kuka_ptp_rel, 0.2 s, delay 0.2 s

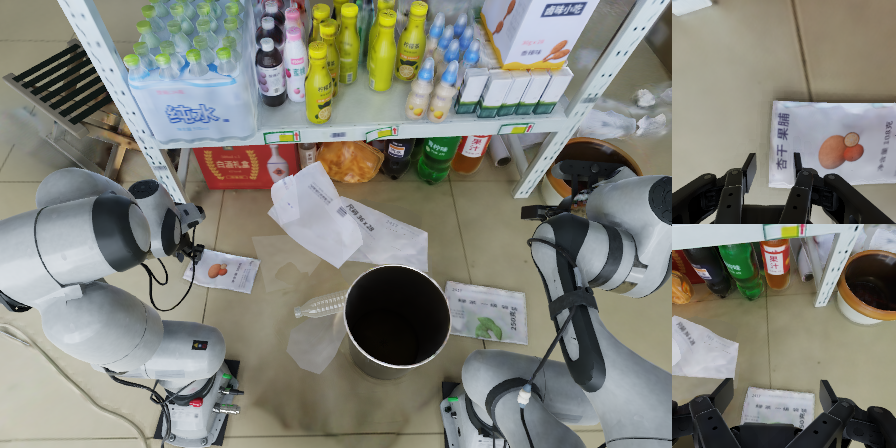R joints -6 -64 -6 -159 -1 124 -10, 348 -422 399, 49 -1 -87, 0 -100 1, 90. L joints 2 -5 20 -165 6 159 22, 328 481 49, -1 -1 -100, -10 -99 1, 43. Camera -173 11 1138, 52 3 -85, 9 -100 2

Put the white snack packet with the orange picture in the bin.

L: PTP_REL {A1 -0.52, A2 0.99, A3 0.09, A4 -0.22, A5 -1.56, A6 1.47, A7 1.38}
L: GRIP(43.9)
